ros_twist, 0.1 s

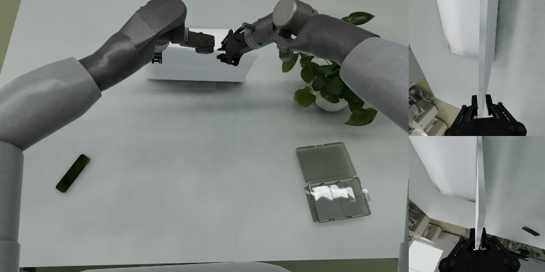R 629 -53 231, 28 51 -81, -95 1 -32, 10. L 636 124 239, 47 19 -86, -88 -1 -48, 16. Camera 147 3 858, 36 -2 -93, 0 -100 2

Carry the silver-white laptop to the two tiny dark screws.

right_twist: {linear: {x: -0.019, y: 0.005, z: -0.023}, angular: {x: 0.00, y: 0.00, z: 0.00}}
right_gripper: {position: 0.000}
left_twist: {linear: {x: -0.020, y: 0.001, z: -0.022}, angular: {x: 0.00, y: 0.00, z: 0.00}}
left_gripper: {position: 0.000}
